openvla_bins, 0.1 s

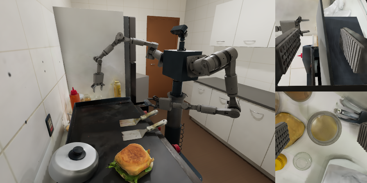R -417 -6 1400, -20 85 49, 66 -25 71, 78. L 104 92 1189, -83 -8 55, 10 95 29, 49. Camera 657, 0 -94 -34

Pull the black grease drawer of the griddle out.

128 128 128 128 128 128 254 132 128 125 128 128 128 159
